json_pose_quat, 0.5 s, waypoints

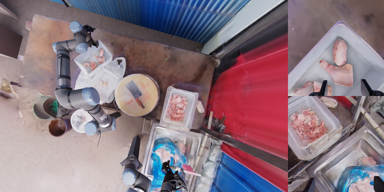R 376 -319 455, 46 1 -89, 0 -100 -1, 87. L 461 829 215, 0 0 -100, 71 -70 0, 54. Camera 507 152 1364, 2 3 -100, 78 -63 -1
{"right": {"position": [0.376, -0.319, 0.455], "rotation": [0.003, -0.972, 0.003, -0.235], "gripper": 0.087}, "left": {"position": [0.461, 0.829, 0.215], "rotation": [0.002, 0.923, 0.384, 0.000], "gripper": 0.054}}

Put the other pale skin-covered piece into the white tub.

{"done": true}
